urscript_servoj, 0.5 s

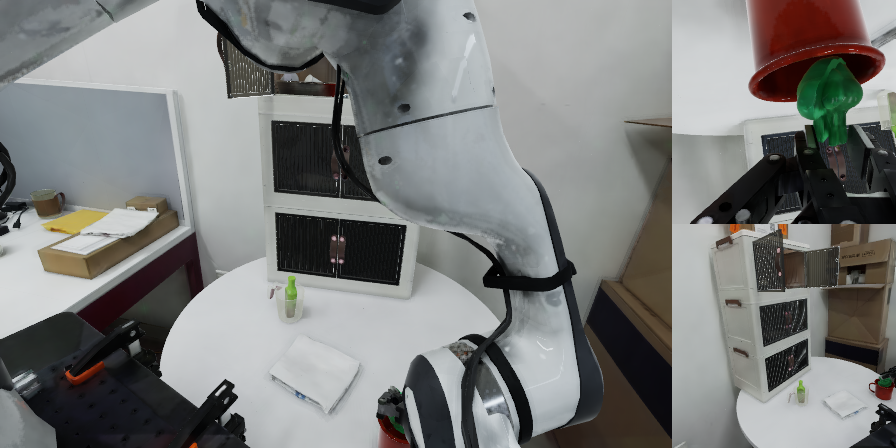R joints -36 58 -18 -112 94 109 -156, 428 -287 126, 69 48 -54, -49 86 14, 28. Camera 9 -373 618, 80 44 -40, 50 -87 4
servoj([-0.6260, 1.0192, -0.3183, -1.9576, 1.6326, 1.9032, -2.7263])
rq_move(173)

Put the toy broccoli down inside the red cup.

servoj([-0.6551, 1.1360, -0.2925, -1.8581, 1.6835, 1.9026, -2.7678])
rq_move(134)
